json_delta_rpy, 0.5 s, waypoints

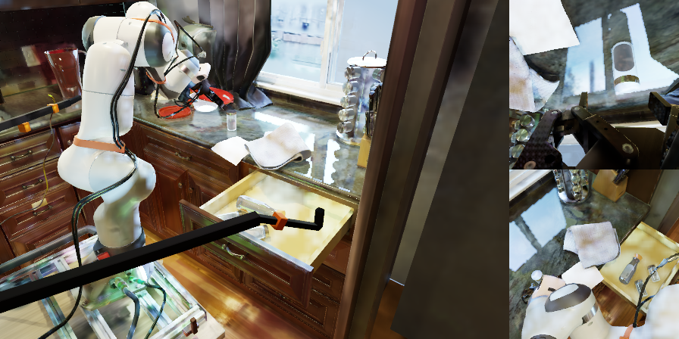R 636 347 134, 64 -18 -74, 27 96 0, 77. Camera -223 -762 639, 59 62 -51, 73 -69 0

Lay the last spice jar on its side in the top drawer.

{"arm": {"position": {"x": 17.4, "y": 24.5, "z": -2.6}, "rotation": {"roll": -0.8, "pitch": -3.0, "yaw": 0.7}}}
